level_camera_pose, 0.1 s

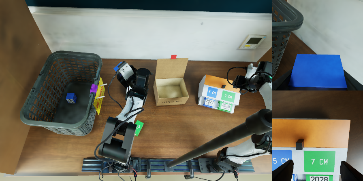R 610 725 516, 15 82 55, 97 0 -26, 60. L -49 665 549, -57 19 80, 72 -36 59, 57. Camera 940, 3 84 54, 100 -4 0
R652681379515582555597500474060 L488666387443519580572464559057

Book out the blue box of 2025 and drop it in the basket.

L482651389449515585567445550051
